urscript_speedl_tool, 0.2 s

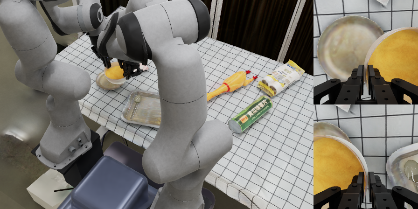R -127 980 1003, -22 97 10, 77 24 -59, 6. L -218 979 1072, 16 97 -18, 78 -24 -58, 5. Camera 1085, 0 76 65, 100 0 0

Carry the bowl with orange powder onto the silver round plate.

speedl(in_tool([0.022, -0.164, 0.093, 0.00, 0.00, 0.00]), a=5) # right
rq_move(255) # right
speedl(in_tool([0.015, -0.188, 0.004, 0.00, 0.00, 0.00]), a=5) # left
rq_move(255) # left
